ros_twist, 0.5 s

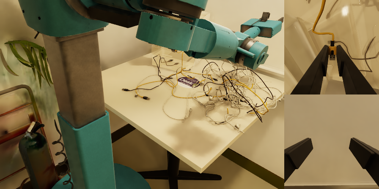R 897 -254 318, 99 -4 15, -6 -99 11, 71. L 703 157 112, 24 -11 -96, -96 12 -25, 15. Camera -332 -653 616, 59 61 -53, 72 -69 0

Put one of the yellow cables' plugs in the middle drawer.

right_twist: {linear: {x: 0.000, y: 0.000, z: 0.000}, angular: {x: 0.00, y: 0.00, z: 0.00}}
right_gripper: {position: 0.072}
left_twist: {linear: {x: -0.004, y: -0.001, z: -0.024}, angular: {x: 0.00, y: 0.02, z: 0.00}}
left_gripper: {position: 0.033}
